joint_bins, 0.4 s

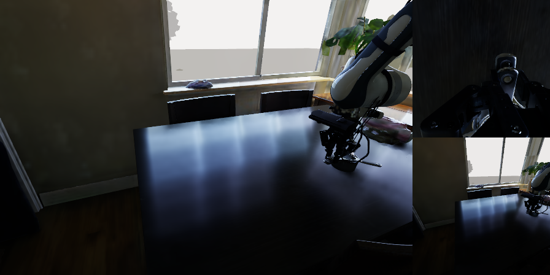R joints -15 32 -4 -121 5 153 73, 541 -187 59, 0 0 -100, 99 -11 0, 25. Camera 208 516 444, 79 -43 -44, -47 -88 1

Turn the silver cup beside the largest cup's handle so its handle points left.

128 121 127 125 127 124 128 0
